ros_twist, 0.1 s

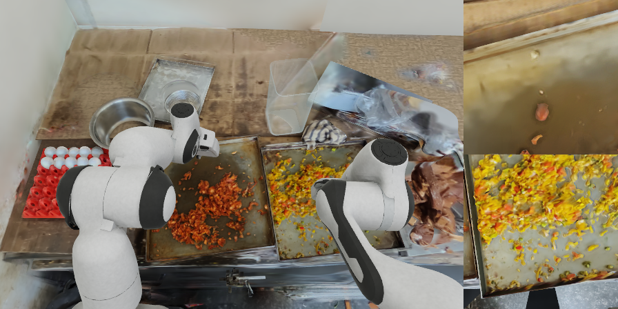R 330 -267 319, 1 1 -100, 0 -100 -1, 78. L 578 197 90, 0 0 -100, -10 -100 0, 28. Camera 2 20 1164, 48 3 -88, 4 -100 -1

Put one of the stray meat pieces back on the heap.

right_twist: {linear: {x: 0.000, y: 0.000, z: 0.000}, angular: {x: 0.00, y: 0.00, z: 0.00}}
right_gripper: {position: 0.078}
left_twist: {linear: {x: 0.036, y: -0.010, z: -0.123}, angular: {x: 0.02, y: -0.02, z: -0.83}}
left_gripper: {position: 0.030}
